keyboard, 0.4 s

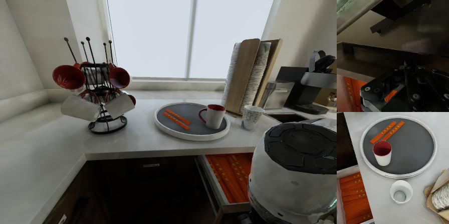R 272 405 145, 33 94 13, -94 34 -9, 0. Camera 336, 1 42 91, 100 -3 0

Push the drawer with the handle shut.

> a4 w37 i3 q1
